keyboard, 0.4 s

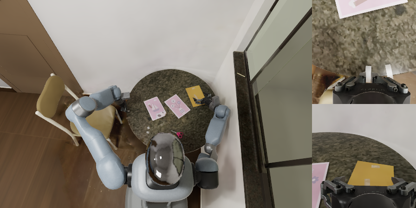R 372 1317 773, -39 53 75, 89 0 46, 103. L -202 1352 641, 17 98 2, 14 0 -99, 12. Camera 1370, 2 89 46, 100 -2 0

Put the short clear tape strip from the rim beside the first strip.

L> a1 f6 z13
